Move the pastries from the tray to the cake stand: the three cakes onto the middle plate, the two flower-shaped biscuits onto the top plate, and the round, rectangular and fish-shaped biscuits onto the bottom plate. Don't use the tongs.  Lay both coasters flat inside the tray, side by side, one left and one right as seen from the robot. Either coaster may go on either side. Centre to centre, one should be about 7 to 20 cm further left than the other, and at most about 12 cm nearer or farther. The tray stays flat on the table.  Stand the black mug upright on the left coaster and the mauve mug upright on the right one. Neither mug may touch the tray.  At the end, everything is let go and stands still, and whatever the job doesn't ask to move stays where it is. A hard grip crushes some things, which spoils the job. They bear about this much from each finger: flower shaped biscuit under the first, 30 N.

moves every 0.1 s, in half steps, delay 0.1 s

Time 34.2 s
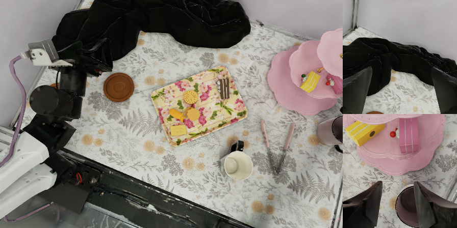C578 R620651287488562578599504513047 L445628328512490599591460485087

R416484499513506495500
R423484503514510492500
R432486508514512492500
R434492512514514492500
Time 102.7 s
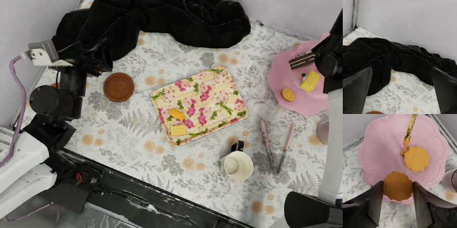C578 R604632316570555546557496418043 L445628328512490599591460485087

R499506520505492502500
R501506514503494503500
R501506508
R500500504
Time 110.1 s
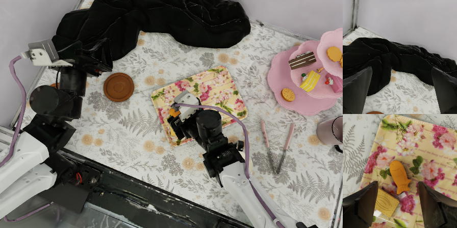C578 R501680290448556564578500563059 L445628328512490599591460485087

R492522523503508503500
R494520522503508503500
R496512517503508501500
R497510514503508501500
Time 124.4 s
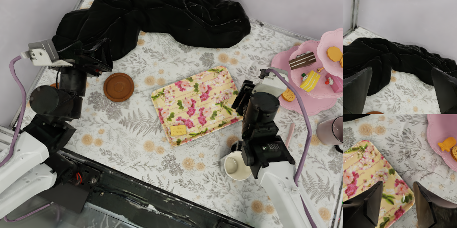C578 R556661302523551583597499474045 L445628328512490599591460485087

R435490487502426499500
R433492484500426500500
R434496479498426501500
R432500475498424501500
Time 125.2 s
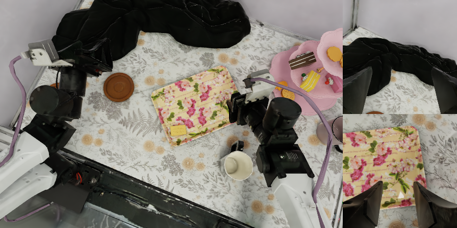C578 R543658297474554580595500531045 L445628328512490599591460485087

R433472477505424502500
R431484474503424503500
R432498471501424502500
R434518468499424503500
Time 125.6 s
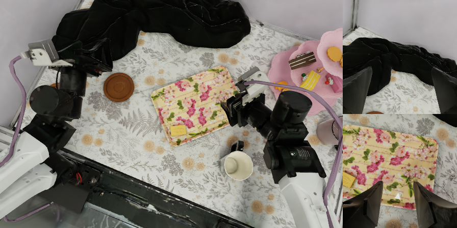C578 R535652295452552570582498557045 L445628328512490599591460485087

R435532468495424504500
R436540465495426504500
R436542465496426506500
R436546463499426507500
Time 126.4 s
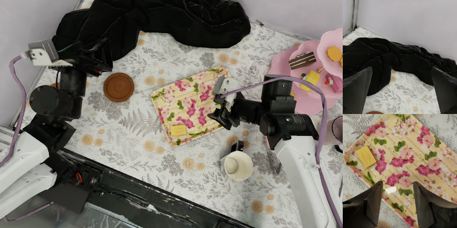C578 R523661290424558531537499593045 L445628328512490599591460485087

R429554451497426514500
R444538456495444515500
R448536456495450515500
R453530458494456517500
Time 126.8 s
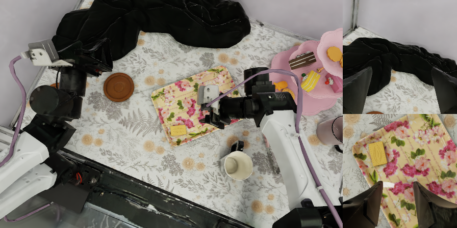C578 R516668287420560508508498600045 L445628328512490599591460485087

R451528464494456517500
R457524468492466518500
R461524466490472517500
R463516467490476517500
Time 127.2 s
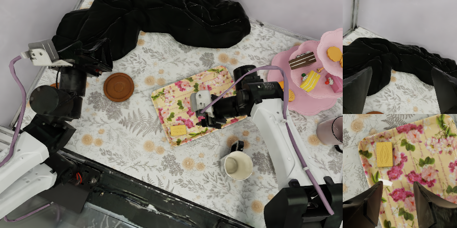C578 R513672285421560494491498600045 L445628328512490599591460485087

R464516474491476516500
R464520474490476517500
R465522471489478515500
R467522470489480515500
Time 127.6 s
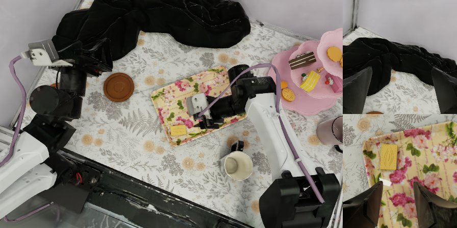C578 R511673283421560486481497598045 L445628328512490599591460485087

R469518471489484515500
R473514476488488513500
R477512479488492513500
R480512482488496513500
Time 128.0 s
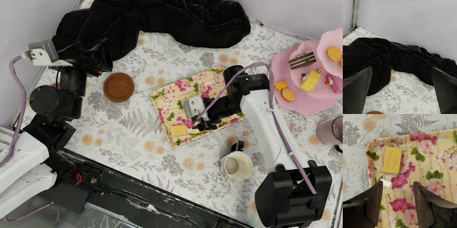C578 R509675282422560481474497597045 L445628328512490599591460485087

R480512482488496513500
R480512482487498512500
R481510484487498512500
R482502488492500512500
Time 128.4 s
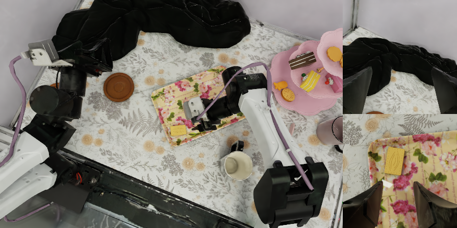C578 R509676281422558478472499596045 L445628328512490599591460485087

R487494494496500510500
R493492499499502507500
R497496499
hold
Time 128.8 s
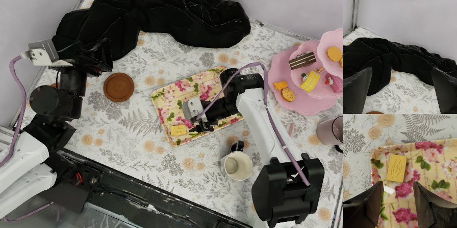C578 R507676280419554476472500596045 L445628328512490599591460485087

hold
R504502499
R504502499
R504502499
R503502501
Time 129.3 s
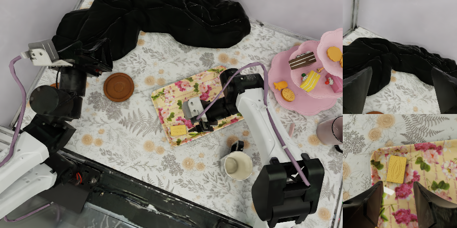C578 R506676280419553476472500596045 L445628328512490599591460485087

hold
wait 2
R490520496501500497505
R479534491501500497505
R477538490
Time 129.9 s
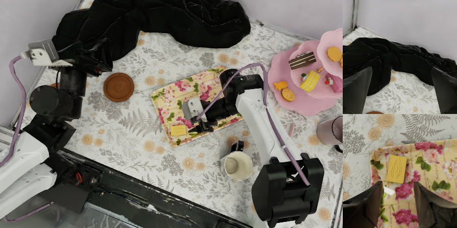C578 R506678279419553476473501596048 L445628328512490599591460485087

R473532498
R476524505506498500500
R481522507506500500500
R484520504
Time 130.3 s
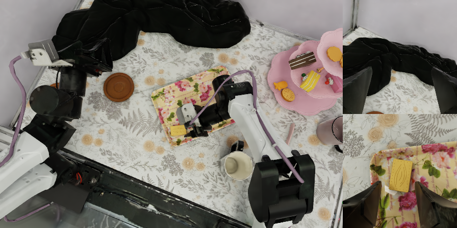C578 R503683277419554475472502596050 L445628328512490599591460485087

R488516503
R490514502
R491514504
R492518501
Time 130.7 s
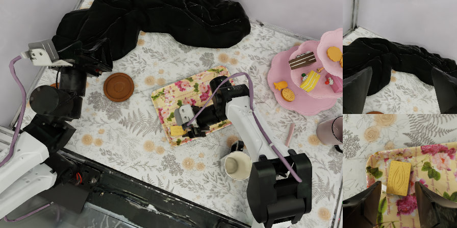C578 R502686277419554476472501596050 L445628328512490599591460485087

R491522499
R491522499
R491518499
R493514499
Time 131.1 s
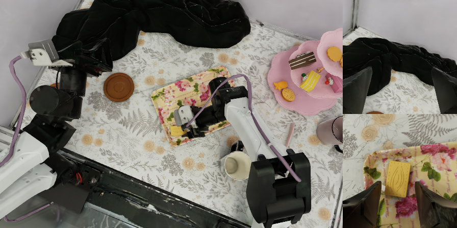C578 R501687278419554477473500596050 L445628328512490599591460485087

R495514498
R495512498
R497512497
R497512497
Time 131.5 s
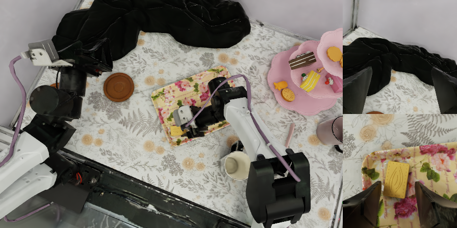C578 R501688278419554477472499596050 L445628328512490599591460485087

R497508497
hold
hold
hold
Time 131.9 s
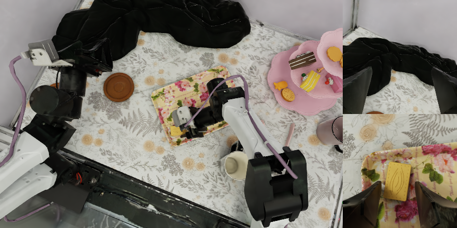C578 R500689277419554476472500596050 L445628328512490599591460485087

hold
R500498500500500500460
R502498499500500500460
R502498499500500500461
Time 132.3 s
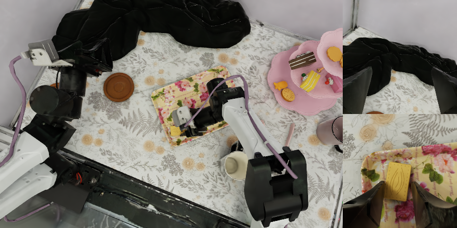C578 R500689277419554476472500596038 L445628328512490599591460485087

R502498499500498500466
R500498500500498500466
R501498502500498500466
R500454500
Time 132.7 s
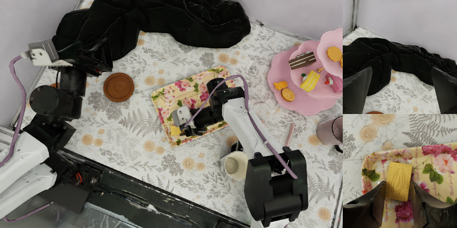C578 R500689277419554476472501596036 L445628328512490599591460485087

R500408500
R501412502
R501426502
R502446499507500501490
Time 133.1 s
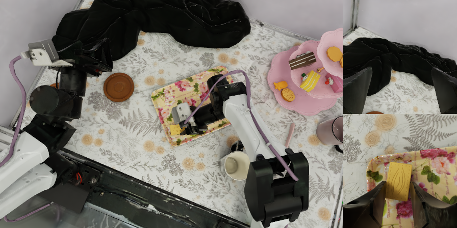C578 R500684277420554474472504596036 L445628328512490599591460485087

R500460500507500501490
R500464504510500503490
R500466506510500503490
R500468504507500501490
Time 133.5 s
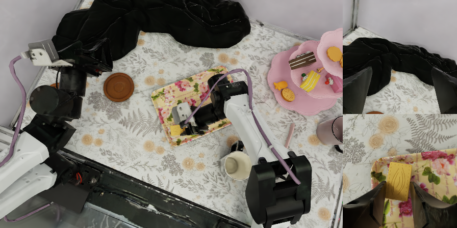C578 R500681277420554474472504596036 L445628328512490599591460485087

R500478504
R500492504
R500500504
R500502504
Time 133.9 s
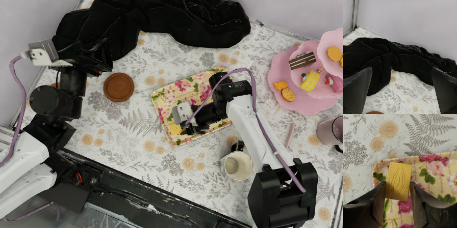C578 R500677277419554476472501596036 L445628328512490599591460485087

R499504503
R501504502
R501504502
R501504502
R500504500
R499506498
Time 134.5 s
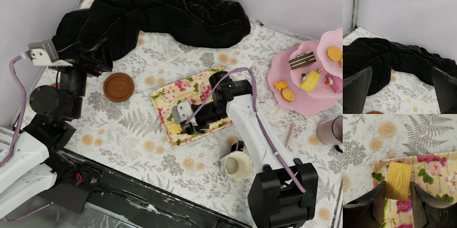C578 R500677277419554476472500596036 L445628328512490599591460485087

R499506498
R499506498
R509496501499516498490
R519486503500534496490
R537472511500548496490
R551448529506556498490
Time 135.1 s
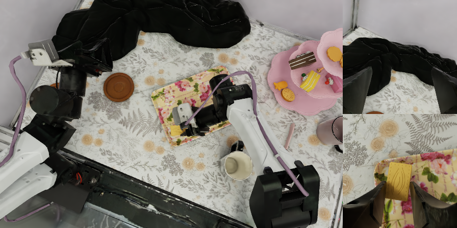C578 R501678275419554479477504597036 L445628328512490599591460485087

R565438554511562500490
R574448556507564501490
R575458552501564504490
R575460552501562504490
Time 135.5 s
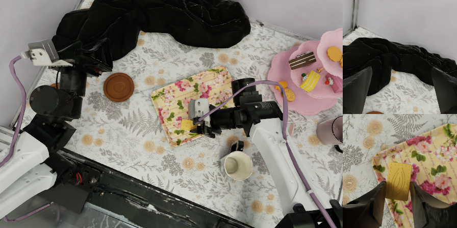C578 R510669279416554503505502600036 L445628328512490599591460485087

R577456553503562503490
R579452552505564502490
R580450554507564501490
R582450553508564503490
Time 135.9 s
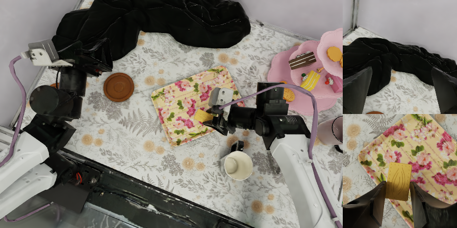C578 R521663285419552526533503594036 L445628328512490599591460485087

R582450555508564503490
R585452556508566503490
R587452556507566501490
R588450553509568501490
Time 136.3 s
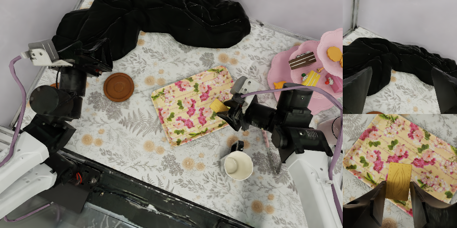C578 R532657290428550548557504582036 L445628328512490599591460485087

R590452548512568502490
R592456543512568502490
R596464535513570501490
R599470532513570499490
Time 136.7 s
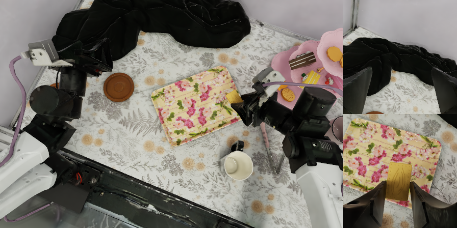C578 R543652295444549566578504563035 L445628328512490599591460485087

R599480521514570499490
R601484516516570498490
R605494505518572497490
R608498500520572496490
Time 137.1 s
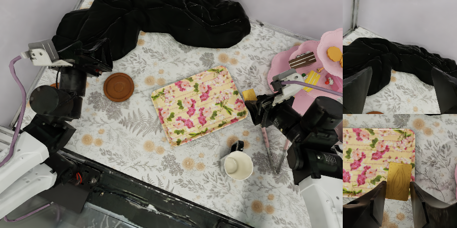C578 R554653295464550579592504539035 L445628328512490599591460485087

R609504493519572494490
R610504490521572494490
R613502487523572493490
R614502484525572492490
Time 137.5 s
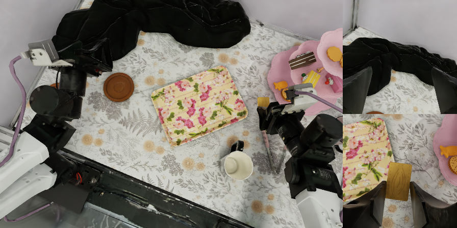C578 R566659290488550586599503512035 L445628328512490599591460485087

R614498483525574492490
R614496483526574490490
R615494480526574490490
R616494477527574487490
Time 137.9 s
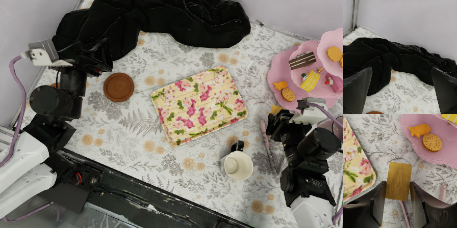C578 R578666285513549586599501484035 L445628328512490599591460485087

R617496481525570488490
R613502485523568488490
R610508499522560489490
R603512509520552490490
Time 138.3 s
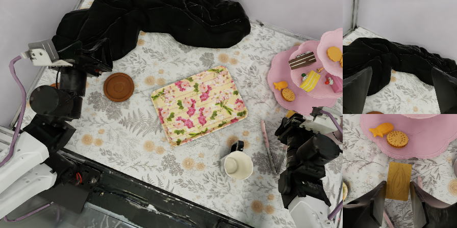C578 R591669281538546581591498459035 L445628328512490599591460485087

R597508526520542490490
R594500542520534490490
R589484561523526488490
R582470571525520488490
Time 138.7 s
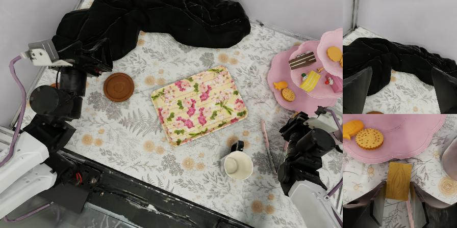C578 R601679283549548573584496446035 L445628328512490599591460485087

R569466559525516488490
R558472548522514489490
R552476539520512490490
R546480535520512490490
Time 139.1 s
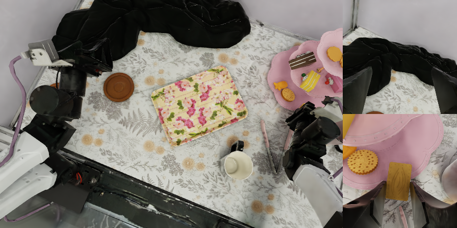C578 R608680290551545573582497444035 L445628328512490599591460485087

R543480532518510491490
R537478528518510491490
R536476526518510491490
R536476525518510491490
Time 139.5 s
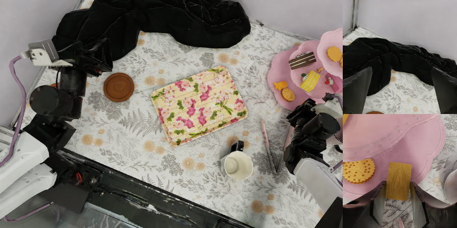C578 R610683293552545573582497443035 L445628328512490599591460485087

R535480523518510491490
R534480521518510491490
R531476518518508491490
R527476513516508491490
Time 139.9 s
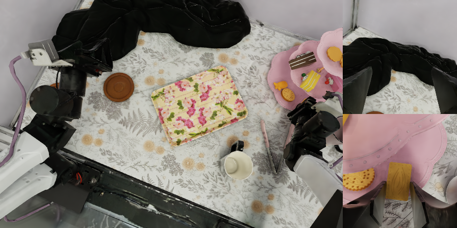C578 R612684295553543573582498443035 L445628328512490599591460485087

R525478509514508492490
R525478509512510493490
R525476509512510493490
R525476507512510493490
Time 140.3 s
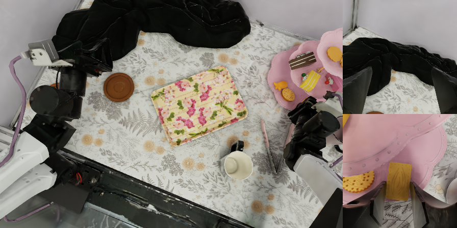C578 R612684296553543574582498443035 L445628328512490599591460485087

R523478508512508493490
R519478505510508494490
R515480505509506494490
R509484505507504497490
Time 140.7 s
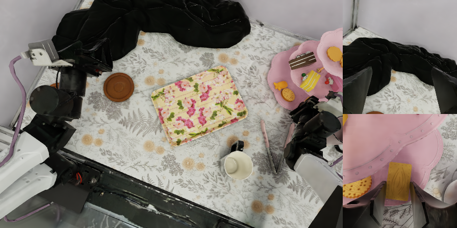C578 R614683296555540574581498441035 L445628328512490599591460485087

R504488505
R501494502
hold
hold
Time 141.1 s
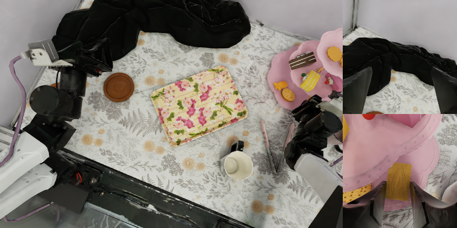C578 R615681297557536574580499440035 L445628328512490599591460485087

hold
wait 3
R499500498498500501516 L483520496488508507460
R499496498498500501516 L466540490476516516460
R484486481498500501515 L451560485464522523460
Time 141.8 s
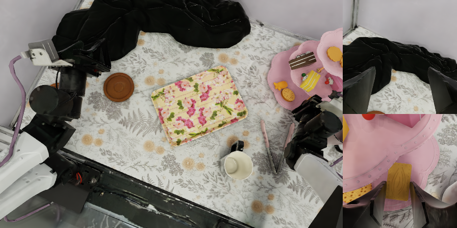C578 R615681297557536574580499439042 L444629328512492599591461485062

R470476462 L453572480457530526487
R457462446 L467588477450536531492
R448454435 L473592474446540532500
R449450438 L475592469446540532500
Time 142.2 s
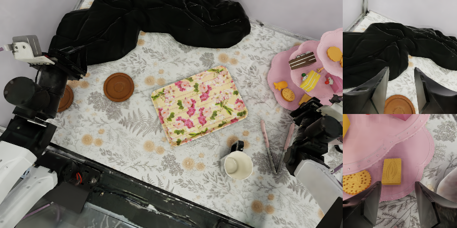C578 R613677292557536573579499439050 L432637328517510598594468487036

R447456442 L473586465448540532500
R449458443494498502500 L473584464450538531500
R452460444493500503500 L470582462452536530500
R463480457491500504500 L468578457456534530500
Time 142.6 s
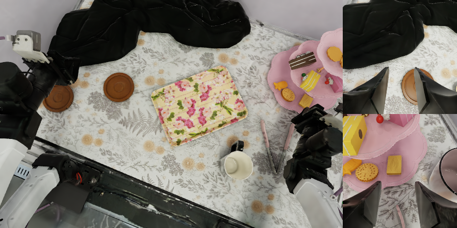C578 R607665285558532575579500439050 L425648325525536590596478482036

R475506469489500504500 L466572453458532530500
R482532477485500506500 L467568449462528528500
R484540481485500506500 L466566447463526526500
R485534484489498504500 L464564441465524525500
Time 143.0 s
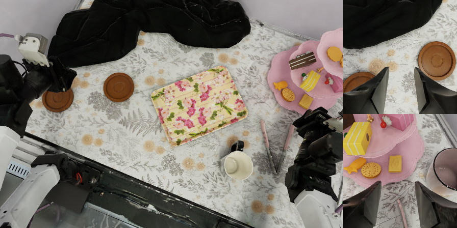C578 R605660283558532575579500439050 L418659320527557578596487476036

R486528486490498502500 L461562440467522524500
R487524490492498501500 L465554439470520523500
R491514493 L471544445473518519500
R497504497 L478538451478516515500
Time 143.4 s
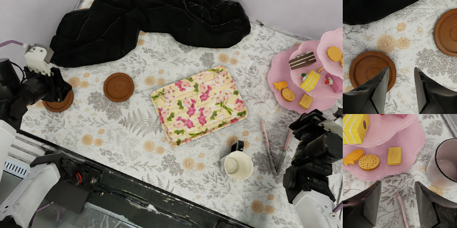C578 R603664281557537574579499439050 L411668313524571566596494472036

L485526463482512509500
R502496499 L487524467486508508500
R502496499 L487524468486506508500
R503496501 L488524470486506508500
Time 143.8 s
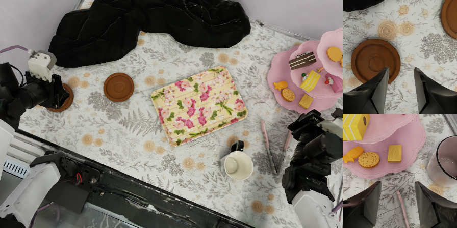C578 R603665281557537573579499439050 L409671308523576561594498467036

R503496501 L486524471487504505500
R503496501 L488526470487504505500
R503496501 L487526468486502503500
R503496501 L491528467484504504500
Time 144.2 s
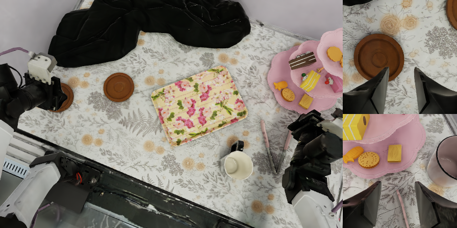C578 R603665281557537573579498439050 L407672307521578559594501466036

R503496501 L491528467484502504500
R501496502 L495526472486502501500
L499522475487502501500
R501496502 L500520478488502498500
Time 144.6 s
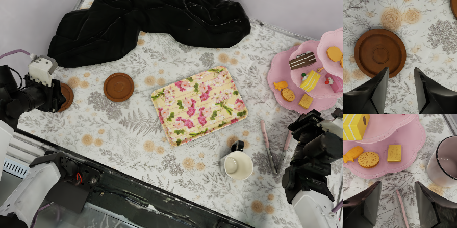C578 R603665281557537573579498439050 L405674305519580557594502465036

L500518478490502497500
L501518480490500497500
R501496502 L503516480490500497500
L506514483490502497500
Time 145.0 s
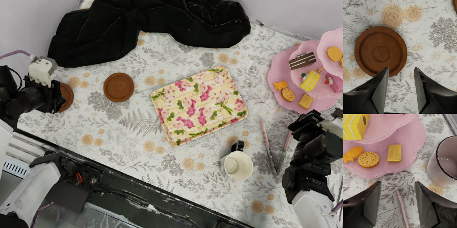C578 R603665281557537573579498439050 L405675304519581556594502465036

L504510488495502498500
L504504494
L502500499
L503498501
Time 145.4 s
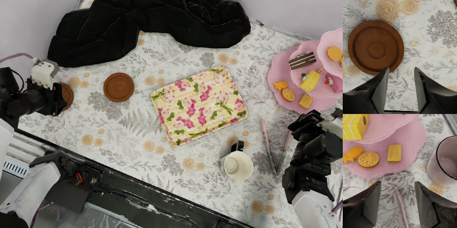C578 R603665281557537573579498439050 L405676302520583552594500465036

L501496504
L501496504
L501496504
L501496504
L501496504
L501496502
L499496503
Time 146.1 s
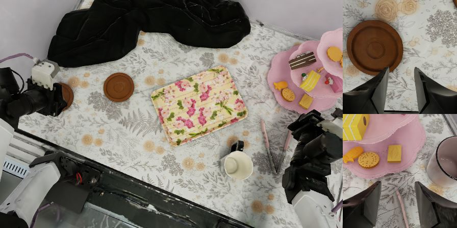C578 R603665281557537573579498439050 L405676302520583552593499464036

hold
hold
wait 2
L502522510
L504540516
